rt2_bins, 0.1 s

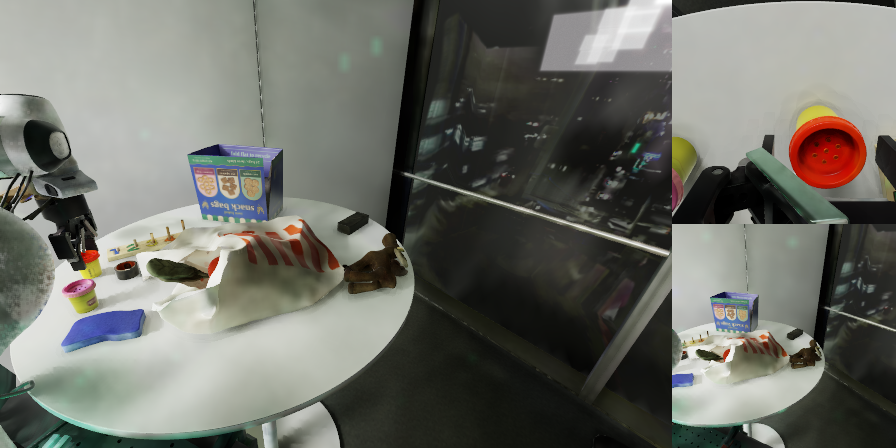R 323 422 45, 0 0 -100, 72 70 0, 74. Camera 33 -321 426, 84 33 -43, 39 -92 4

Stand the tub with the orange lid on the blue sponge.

0 128 128 127 128 128 128 52
